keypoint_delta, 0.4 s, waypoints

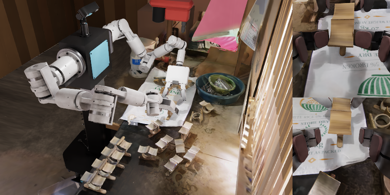R 149 1062 1390, 27 74 62, 91 0 -41, 101. L 184 1068 1469, -18 71 -68, -94 8 34, 24. Camera 1161, 0 56 83, 100 0 0

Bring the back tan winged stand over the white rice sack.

R500501501501501501501500500 L500500500467503512533497488
